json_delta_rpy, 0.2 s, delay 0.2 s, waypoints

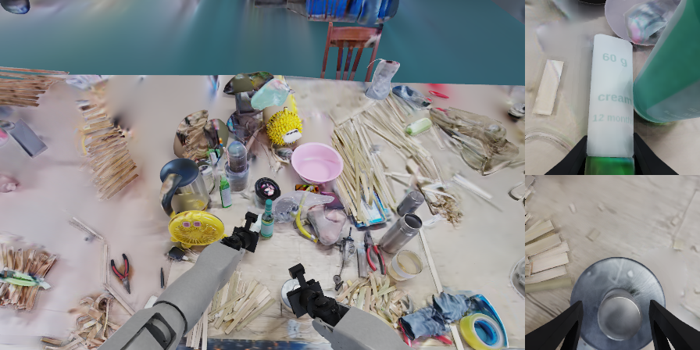R 382 -69 104, 48 22 -85, 43 -90 1, 53. L 615 84 30, 59 -32 -75, -43 -90 5, 33. Base. Camera 163 60 1009, 61 -2 -79, 0 -100 2

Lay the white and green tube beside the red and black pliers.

{"right": {"position": {"x": -10.0, "y": -5.0, "z": 35.0}, "rotation": {"roll": -0.1, "pitch": -0.1, "yaw": -0.3}, "grip": 0.60}, "left": {"position": {"x": -39.9, "y": 30.2, "z": 30.0}, "rotation": {"roll": 0.1, "pitch": 0.1, "yaw": 0.6}, "grip": 0.26}}
